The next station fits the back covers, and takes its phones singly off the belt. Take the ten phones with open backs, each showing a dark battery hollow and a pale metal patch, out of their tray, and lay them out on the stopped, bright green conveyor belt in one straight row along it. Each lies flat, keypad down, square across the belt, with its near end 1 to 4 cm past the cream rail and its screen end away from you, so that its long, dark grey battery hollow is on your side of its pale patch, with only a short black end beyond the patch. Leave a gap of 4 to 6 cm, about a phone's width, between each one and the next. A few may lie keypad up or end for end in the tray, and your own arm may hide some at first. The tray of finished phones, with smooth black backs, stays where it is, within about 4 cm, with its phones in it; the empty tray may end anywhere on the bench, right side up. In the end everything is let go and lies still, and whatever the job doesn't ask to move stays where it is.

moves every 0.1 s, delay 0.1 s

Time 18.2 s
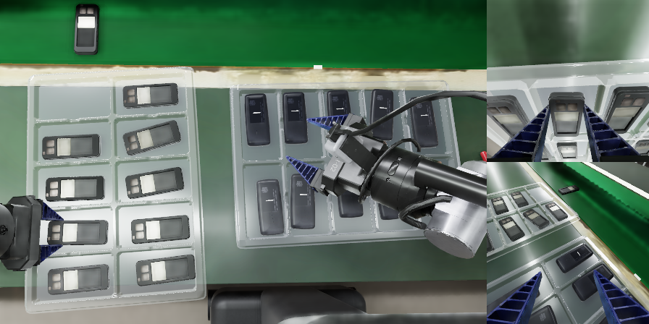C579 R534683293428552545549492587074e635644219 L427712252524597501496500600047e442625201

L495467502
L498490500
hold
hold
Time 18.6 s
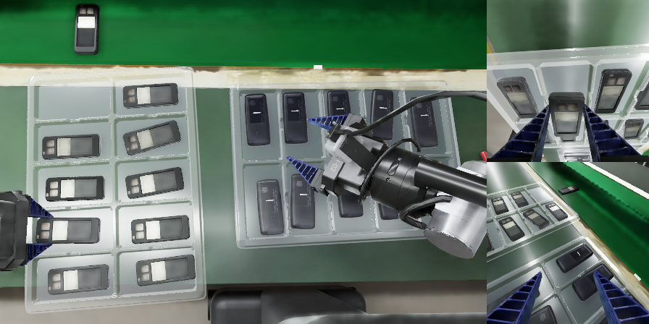C579 R534683293428552545549492587074e635644219 L426702253524597501497500600047e440622199

hold
R499501501 L510493507501502501490
R498502502 L520487514502504502490
R496502502 L527488519502506503490
R495501502 L529492519502506504490e497496502
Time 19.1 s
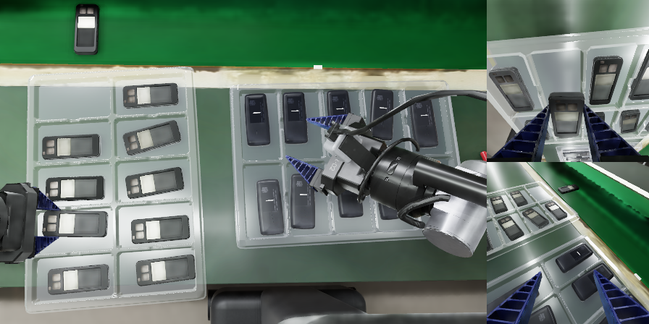C579 R534684293428553545549492587074e635644220 L431699256522598502500498600047e440622198

R496501503 L530494521502506503490e496496505
R496501503 L528494519502507504490
R496502503 L529495521502506504490
R495502502 L530495522502506503490
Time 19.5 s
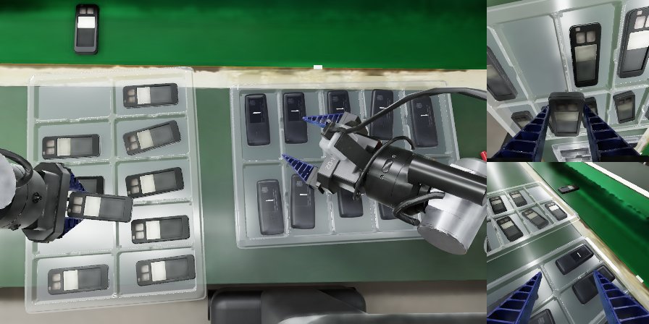C579 R533684294428553545549492587074e633644221 L442696265516599503507496600047e439621200

R495502502 L531496522502506503490e497499517
R495501502 L531496522502506503490e497497519
R496501503 L529496521502507504490
R496501503 L529496521502506504490
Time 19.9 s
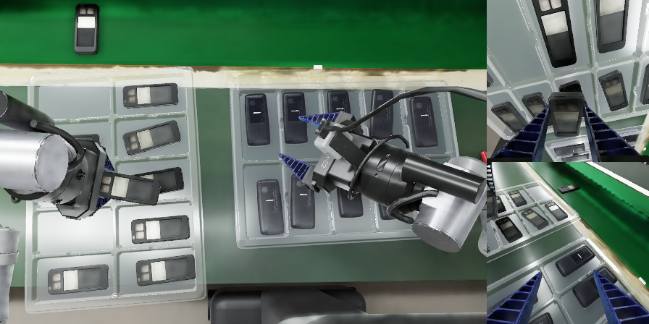C579 R531686295428553545549492587074e632645221 L454695274512599504515495599047e439622207

R496502503 L530496522502506503490
R496502503 L531496522502506503490
R496501503 L531497522502506503490e502499528
R496501502 L531497521502506503490e502496529
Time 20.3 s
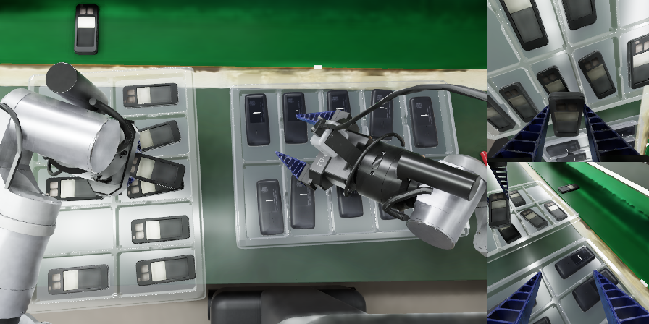C579 R530687296428553545549492587074e630645222 L467693283507600506523493597047e442625219

R495501502 L529497521502506504490
R495502503 L530497522502506503490
R495501503 L531497522502506503490
R496501502 L529497521502506504490e511497531
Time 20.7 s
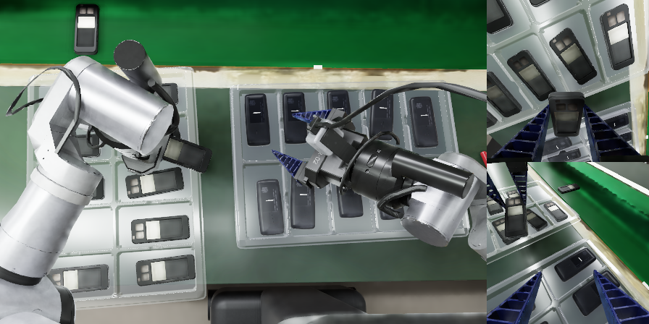C579 R529688297428553545549492587074e629646223 L478692291502600508530492595047e444625229

R496501502 L530497521502506503490e512494532
R496502503 L528497522502506503490
R496501503 L529498522502505504490
R496501502 L530498521502505504490
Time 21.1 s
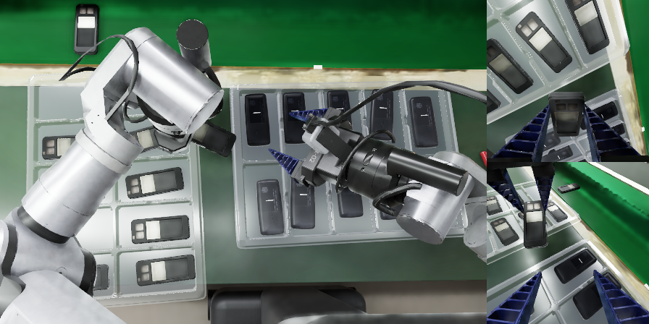C579 R527689298428553545549492587074e628646224 L489691300498599510538491592047e450625242

R496501502 L529498520502506503490e519493529
R496501502 L526498519501506503490e517489528
R496501502 L521498517502505504490
R496501502 L519499514502505504490
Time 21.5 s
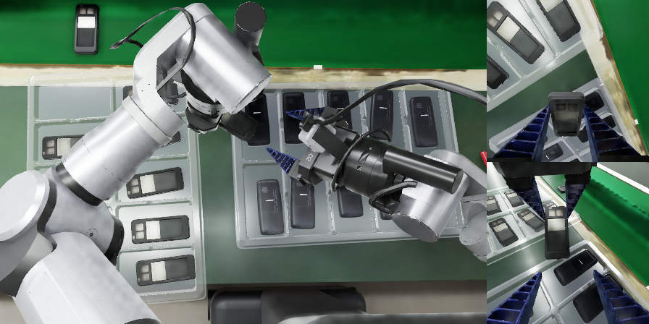C579 R526689298428553545549492587074e626646224 L500690308494599513545491589047e458623252

R490505506 L510500507501503502490
R486508509 L503499503e498490507
R486509509 Le494488506
R490507507 L498499502
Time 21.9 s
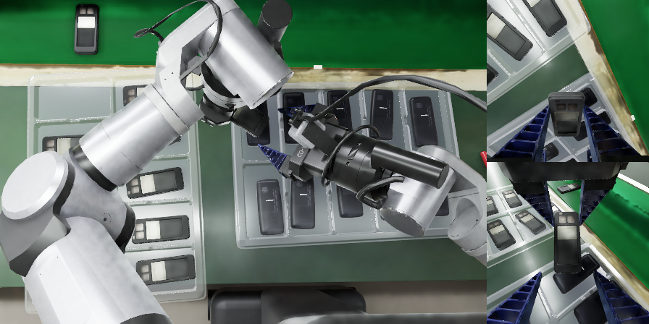C579 R522692301428552545549492587074e623647227 L504690311492599514548491587047e461621256

R491505506
R492504505e496498511
R493504504e498498511
R495504503 Le496490505
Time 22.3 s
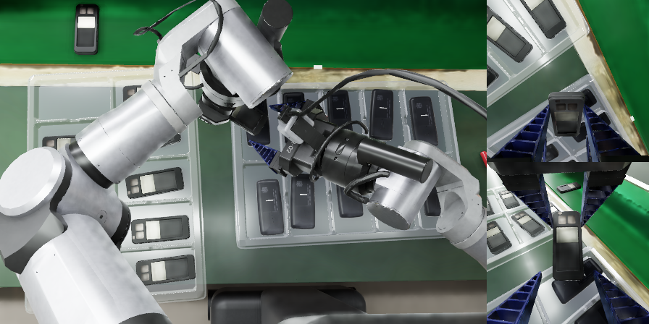C579 R519694303428552545549492587074e620647230 L504690311492599514548491587047e460620257

R495504503 Le496489506
R494502504 L498499501
R494502504
R496501502
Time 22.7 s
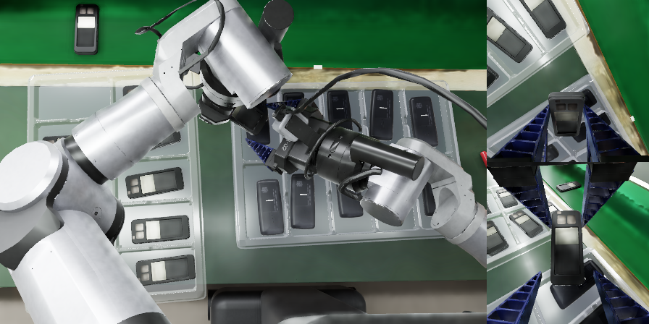C579 R517696304428553545549492587074e619647232 L503690311492599514549491587047e459618258

R497500500e500498505
Re501498505
hold
hold
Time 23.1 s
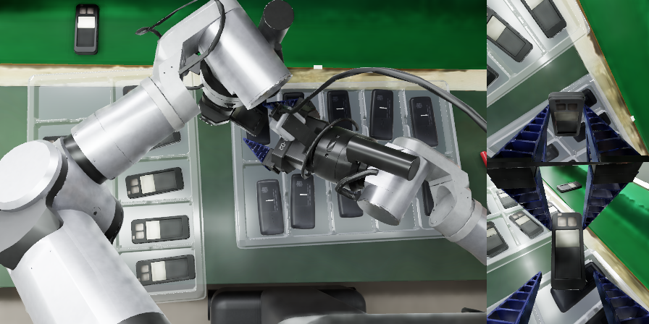C579 R516696304428552545549492587074e618646233 L504690311492599514549491587047e459618258

hold
hold
R501497500499500500463
R502495499499500500463
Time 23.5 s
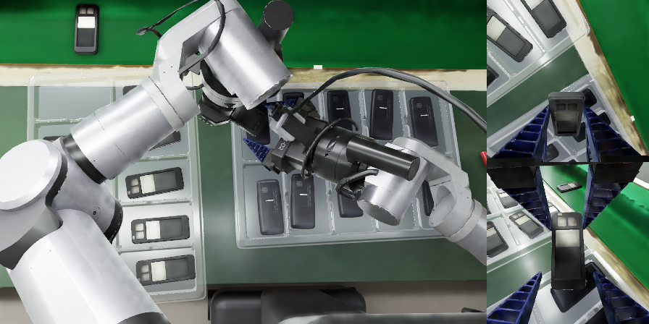C579 R516696304428553545549492587067e619646233 L504690311492599514549491587047e459617258

R501495500500500500476
R500498500500500500491
R499498500500500500491
R499498500500500500491
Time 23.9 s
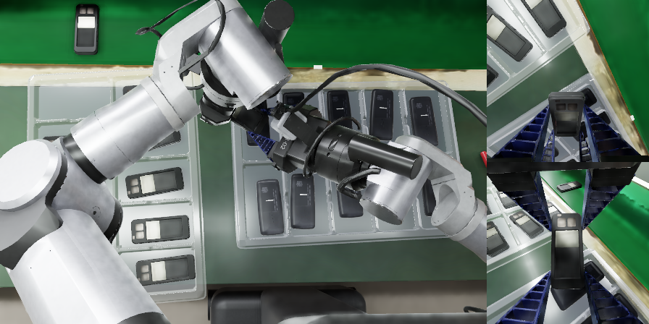C579 R517695304428553545549492587047e619646233 L504690311492599514548491587047e459617258

hold
hold
hold
L499501500500500501514
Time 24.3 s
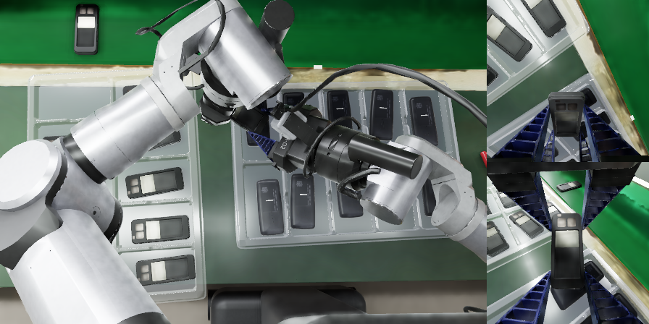C579 R517695304428553545549492587047e619646233 L504690311493599514548491587047e459617258

L499501500500500501511
L501500500499500500507
L502500500
hold
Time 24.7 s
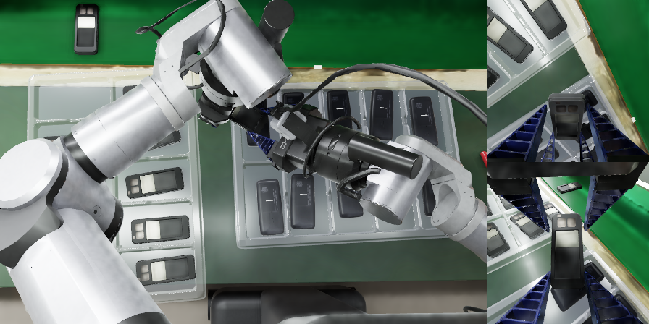C579 R517695304428553545548492587047e619646233 L503690311491599514549492587057e459617258

hold
R506503497 L494487502
R511506494 L487474505
R511506494 L487475508
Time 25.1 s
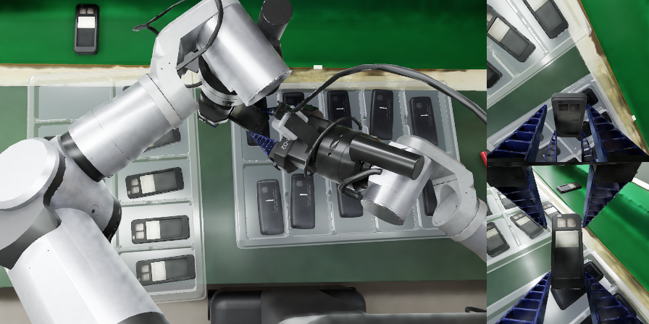C579 R518695304428553545549492587047e620646233 L502687311492599513549493587057e458616258

R518503501500503499490 L484489498501498501500
R528501508499506497490 L478498488501497502500e481488491
R536502511498508496490 L476502480500496503500e478488488
R534500511499508497490 L479504477500496504500
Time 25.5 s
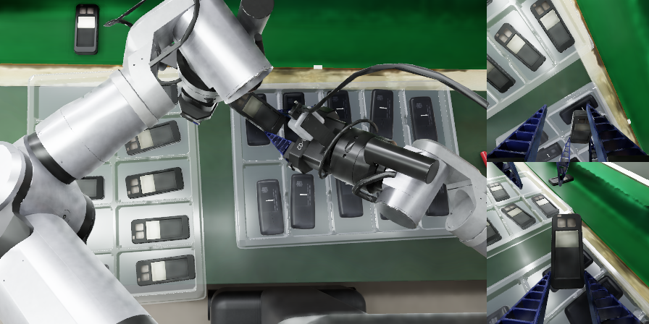C579 R527696305432555548553492584047e624646230 L495682309490598514546492589057e452612256

R534501511499508497490 L481505475499496503500
R535501511499508496490 L480505475499497503500
R535501512499509496490 L480505476500496503500
R534501511498509497490 L481505476500496503500
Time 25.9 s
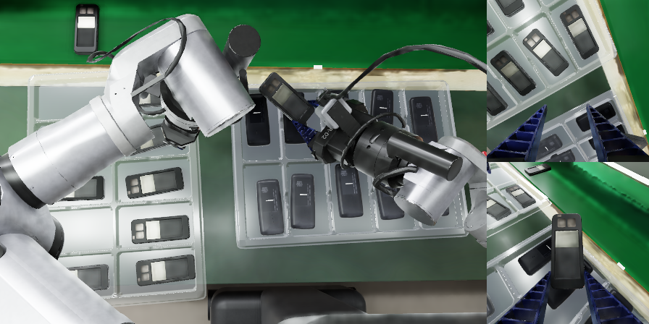C579 R541696310441559555562490578047e628645227 L487684299484598513541494591057e446609250

R534501511498508497490 L482505475500496503500e485488487
R535501512499508496490 L482505476500496503500e486487488
R535502512499508496490 L482506474500497504500
R535502511499508497490 L482507474500496504500
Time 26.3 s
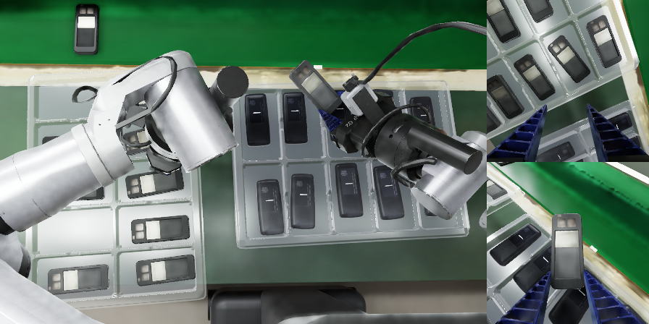C579 R554697315451563560571488570047e631644225 L480686289479597513535495594057e440606244

R536501512499508496490 L483507473499496503500
R535502511498508496490 L482507474499496503500
R534501512498508497490 L483507474500496503500
R535501512499508496490 L483507473500496503500
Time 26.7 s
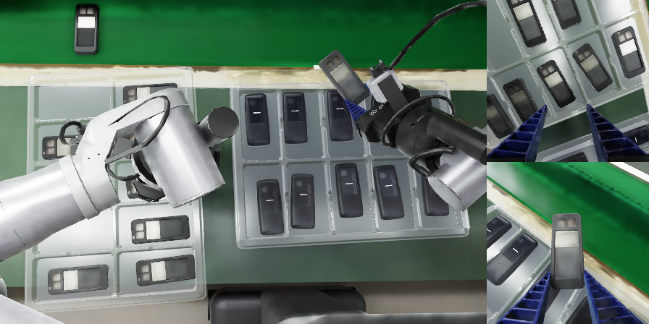C579 R568697320461567564577486562047e634643225 L473689279474596511529497596057e436604238

R535502513499508496490 L483507473499496503500
R535502513499509496490 L483507473499496503500
R536502513499509496490 L483507474500496503500
R534502512499508497490 L483507473500496503500
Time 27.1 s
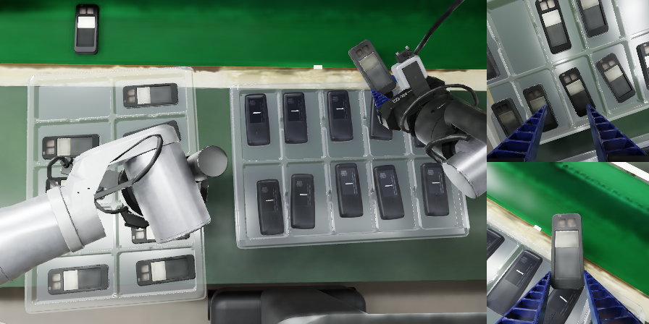C579 R582698326473569567584483552047e635642226 L466691269470595510524498597057e433602232

R535502512498508496490 L484507472499496503500
R536502513498508496490 L484508472499496503500
R535501514499508496490 L483508473499496503500
R536503512499508496490 L483508472499496503500
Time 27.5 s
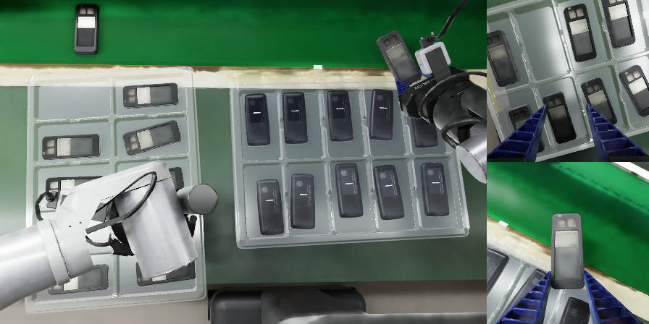C579 R595699331484572568588480543046e636641228 L460694258465593508518499598057e430599226

R535503512499508496490 L483508473499496503500
R536503513499509496490 L484508472499496503500
R535503513499509496490 L484508473500496503500
R535503513498508496490 L484509473499496503500
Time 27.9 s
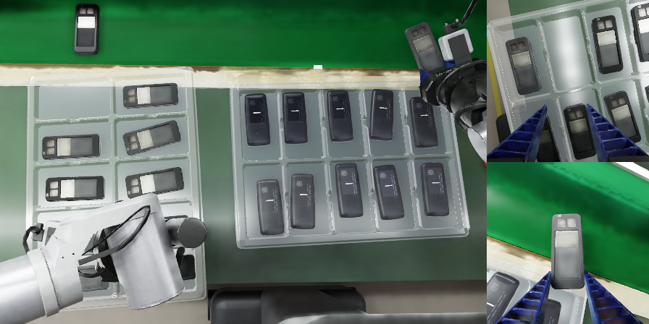C579 R609700336496573568591476532046e637640231 L454697248461592506512499599057e429597221

R534504512498508497490 L486508476499496503500
R535503513499508497490e496499510 L487507479499496504500
R535505513499508496490e494499511 L489506482499496504500
R533505513499508496490 L491506485500495503500
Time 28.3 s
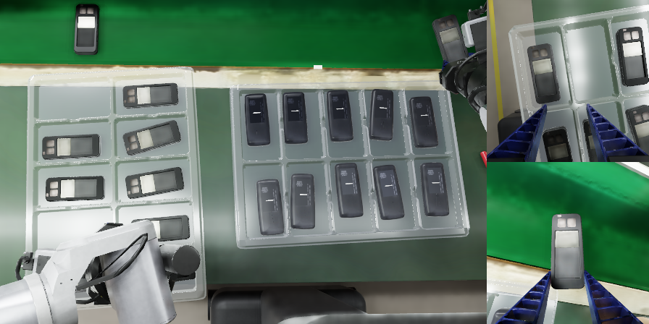C579 R623701342507575566593472522046e636639235 L449700240456590503506500600057e428597217

R532506513499508496490 L492506488500495503500
R531507513499508497490 L493505489499496503500
R518504508499505498490 L496503494
R515504506499505498490 L497503495500498502500
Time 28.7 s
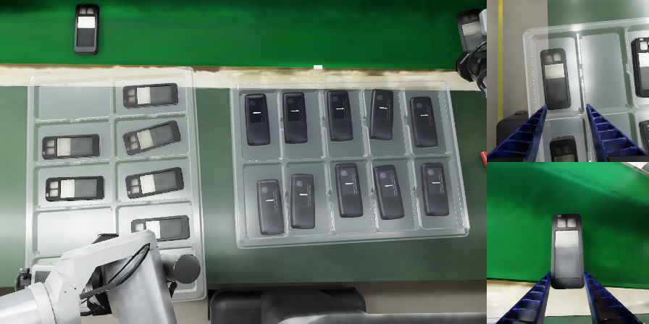C579 R635704347518575564594467513046e634638241 L446702235453588500500500600057e429599215

R516507507499507497490 L496503495500496503500
R512505505499505498490 L497503495499497502500
R507505504499505498490 L497503496500497502500
R509507505499507497490 L497503495500497503500
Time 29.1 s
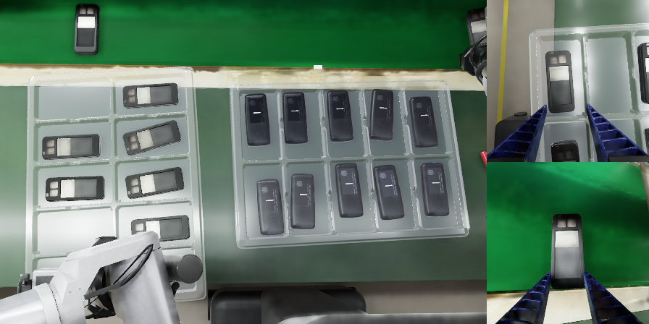C579 R640706349525575561593464506046e631637245 L445703234451587498496500600057e429601215

R505506504499504498490 L497503495
R504506503 L498503497500498501500
R504507503 L498502498
R503508502 L499502498500499501500
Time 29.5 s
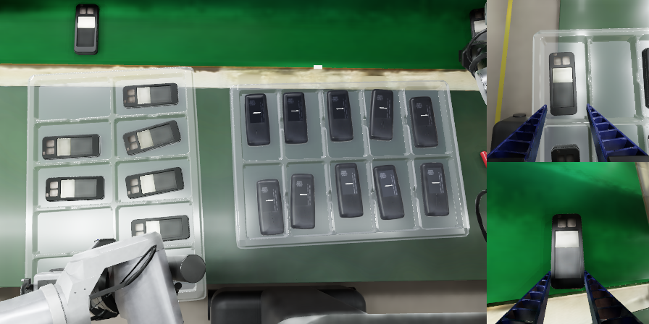C579 R642708351529575559593463501046e628636249 L445704233449586497493500600057e430604214

R502507502 L499502499
R503506502 L499502498499498501500
R503506503 L498502499
R502506503 L498502500500499501500
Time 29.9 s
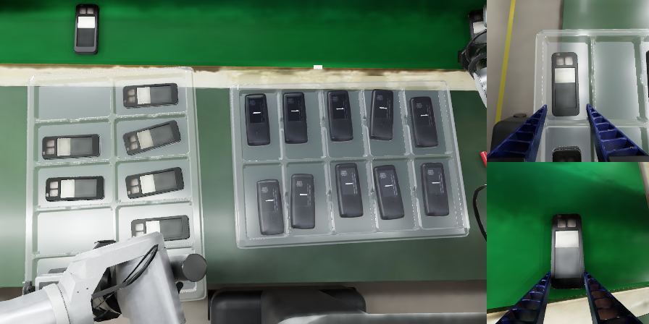C579 R643711352529575559593463501046e627635250 L444705232448585495491500600057e430605214

R501504501
hold
hold
hold
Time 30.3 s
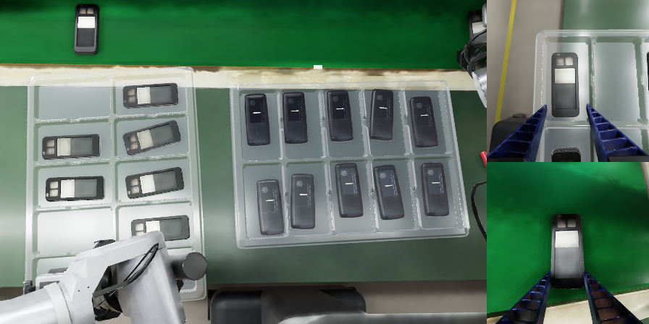C579 R644712352529575559593463501046e626635251 L444705232448585495491500600057e430605214

R500500501500500500514 L499505500
R500500500500500500510 L500510500
R500492500500500500506 L500510499
R500486499 L500509500
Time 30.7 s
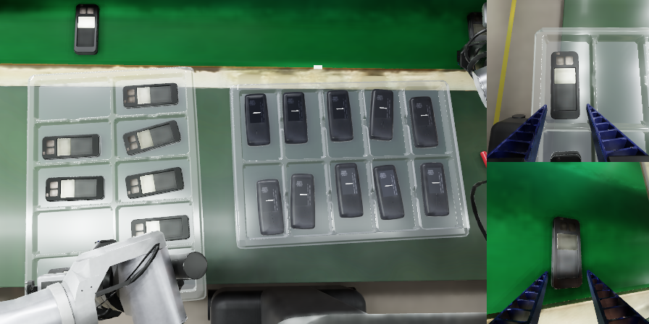C579 R643711352529575559593463502056e626635251 L444708232447585495491500600057e431607214

R500482497 L500508500
R499484494 L500507500
R499487493 L500505500
R499490494 L500504500
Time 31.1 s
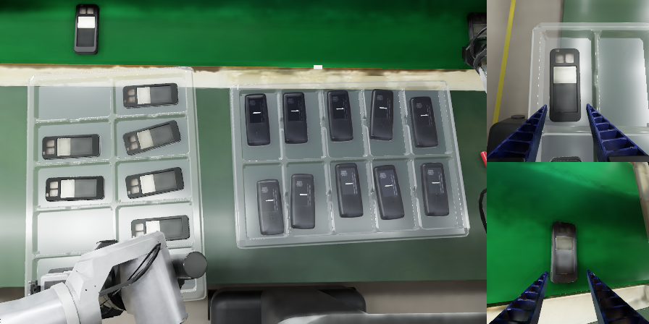C579 R642705351529575559593462502056e629635249 L444711232447585495491500600057e432609214

R499492495 L500504500
R500493496 L500504500
R501494496 L501503500
R501494496 L501503500
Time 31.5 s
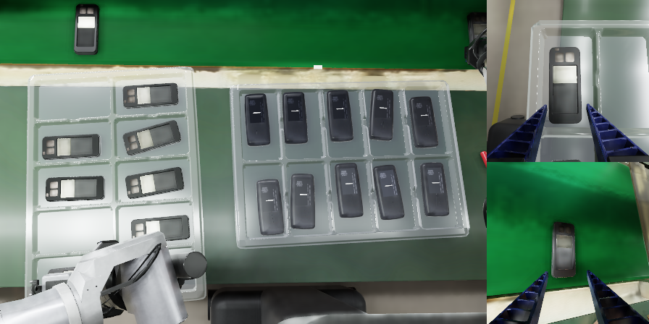C579 R641702349529575559593462502056e630636247 L444712232447585495491500600057e432610214

R501494495 L500503500
R501495496 L500502500
R502498498
R502500498
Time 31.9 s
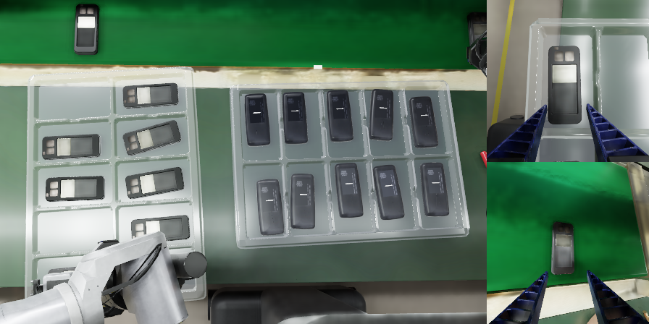C579 R641699348529575559593463502056e631636246 L444713232447585495491500600057e432610214

R502501498
R502501499
R502501499
R502500499
hold
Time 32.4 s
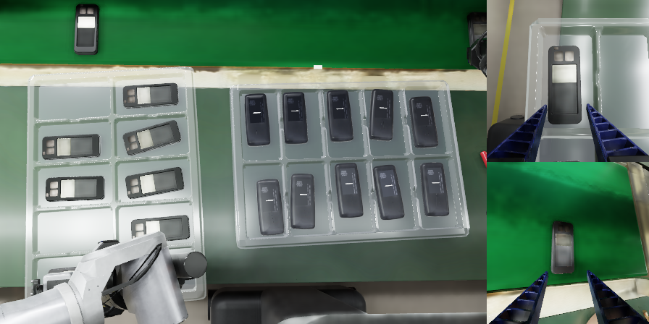C579 R641699348529575559593462502056e631636246 L444713232447585495491500600057e432610214

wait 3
L500500500500500500481
L500500500500500500481
L500500501501500501489
L500500501501500501492
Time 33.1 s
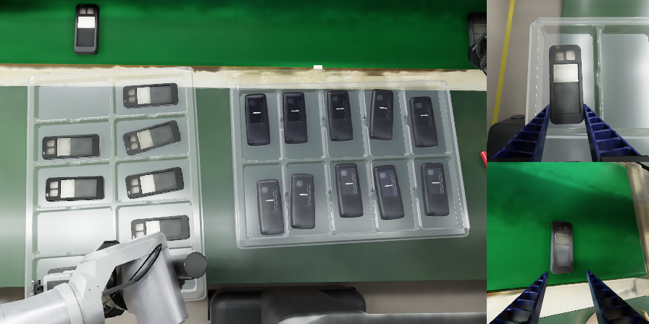C579 R641699348530575559593462501056e632636246 L444713232447585495491500600047e432610214

L499499500500500500492
L499499500500500500492
L498477501
L497455502
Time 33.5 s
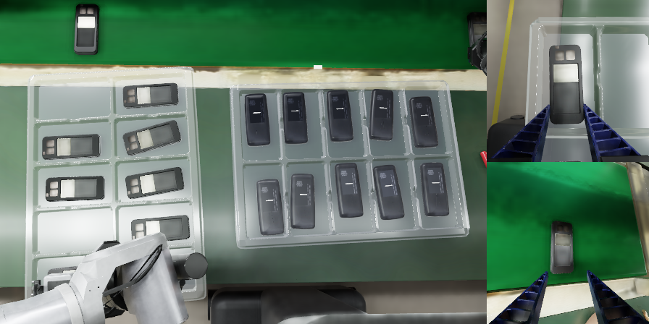C579 R641699348530575559593462501056e632636246 L444711231447585495491500600047e432610214

L498468503
L501491502
hold
hold
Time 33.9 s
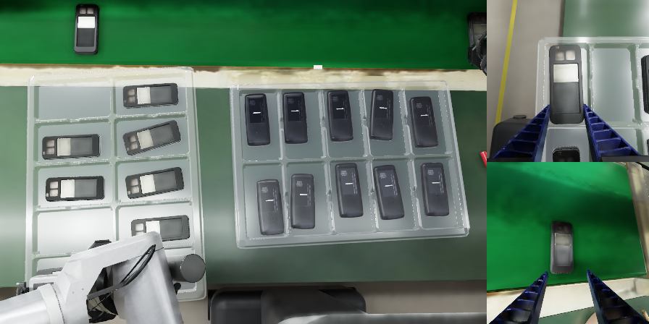C579 R641699348530575559593462501056e632636246 L443702232447585495491500600047e429602215

hold
L501495515500505500490
L502491529500511500490
L503491539501513500490
L503493537501513500490
L503495538501513500490
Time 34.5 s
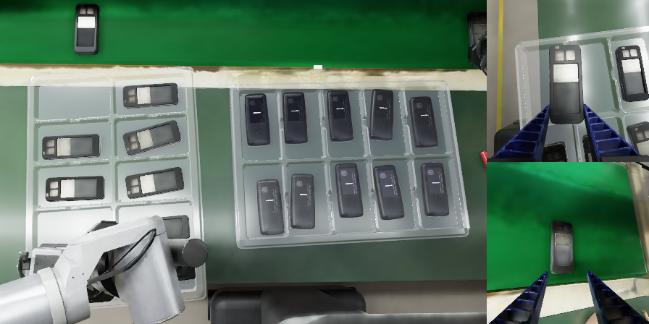C579 R641699348530575559593462501056e632636246 L444699243447585503506501600047e430602218

L504496538501513500490
L504497538501513500490
L505498537501513500490
L505498537501513500490
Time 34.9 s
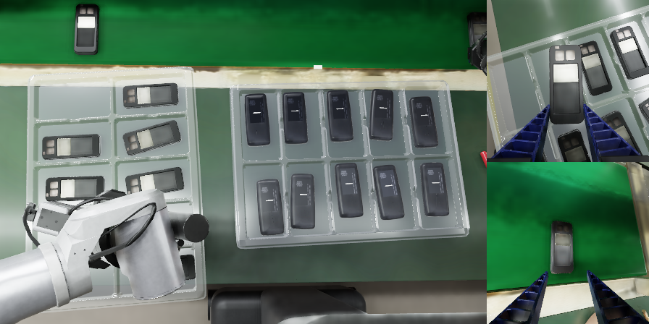C579 R641699348530575559593462501056e632636246 L445698258449585513526500597047e430602223

L505499537500513500490
L505499537500513500490
L505499537501512500490
L505500536500513500490
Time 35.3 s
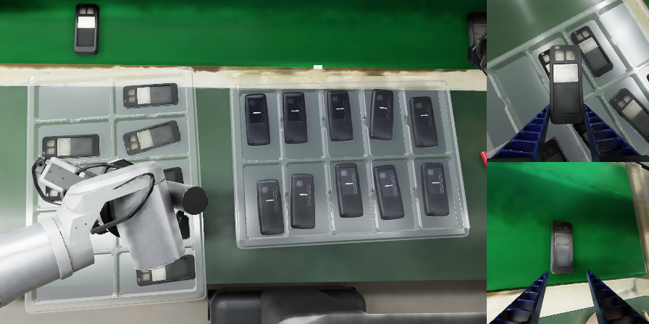C579 R641699348530575559593462501056e632636246 L447697275453585524546500589047e431602228

L504501536500513500490
L504501537501513500490e504506506
L504501537501513500490e504507506
L504500537501512500490
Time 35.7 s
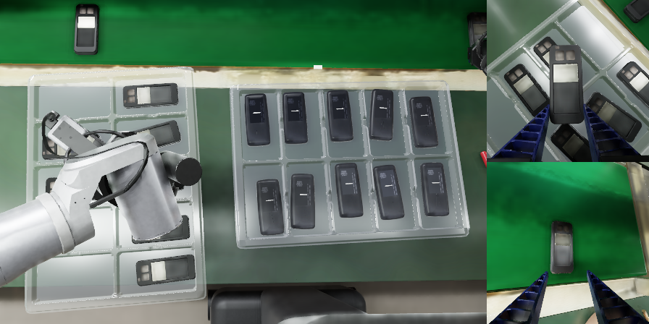C579 R641699348530575559593462501056e632636246 L449697287458585532561500579047e433603231

L504500537500512500490
L505501537500512500490
L504502537501512500490
L504503536501513500490
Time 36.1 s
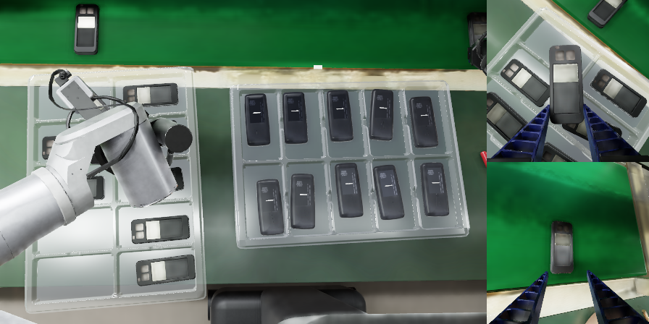C579 R641699348530575559593462501056e632636246 L450698302465585539574500567047e435604235

L504503536500513501490
L504503536500513501490
L504503537500513500490
L503504536500512500490e510509510
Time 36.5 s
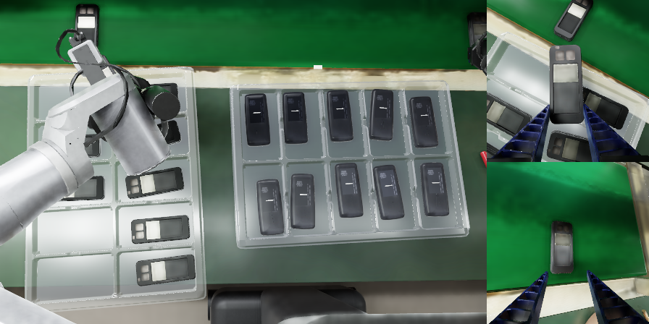C579 R641699348530575559593462501056e632636246 L452699317473585546586500551047e437605240

L503505536501512500490e511511511
L504506536501512499490
L502506536500512500490
L503508535500512501490
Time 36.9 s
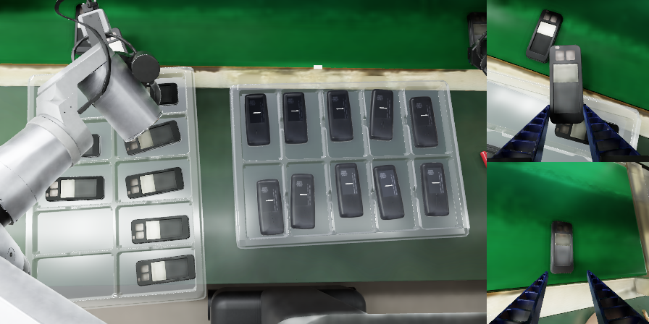C579 R641699348530575559593462501056e632636246 L454702333484585550595500531047e442608246

L502510533501512501490
L500506520501507500490
L498506515500507500490
L501510517500511500490
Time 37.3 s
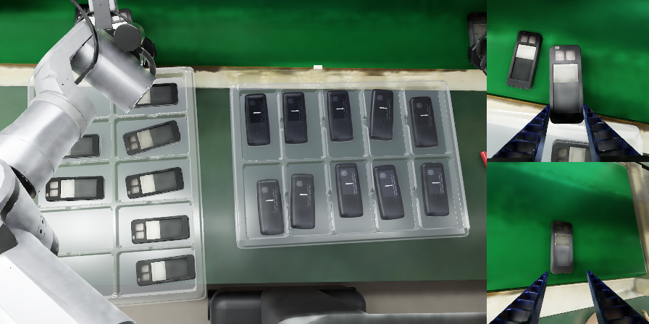C579 R641699348530575559593462501056e632636246 L455705342490585552598500518047e447610252

L500506513501506501490
L498506509500506501490
L502509509500511500490
L499506507500507500490
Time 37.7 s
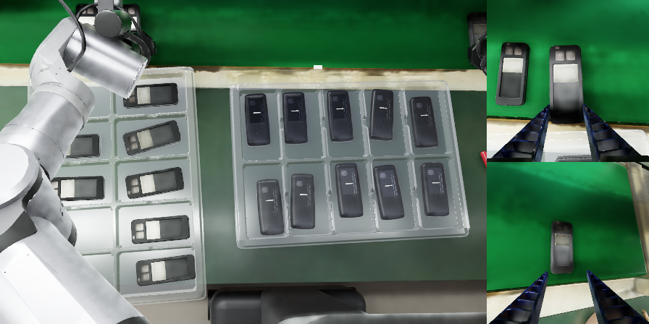C579 R641699348530575559593462501056e632636246 L456708346498585553600500505047e452612255

L497506504
L500507505
L502507505
L500505505
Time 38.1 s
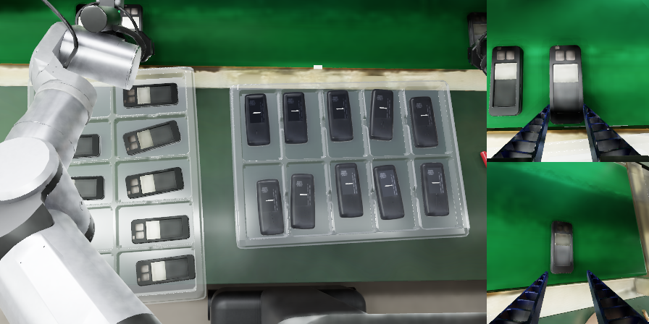C579 R641699348530575559593462501056e632636246 L455711348500585552600500501047e455614257

L501505505
L500505505
L501505505
L500502504
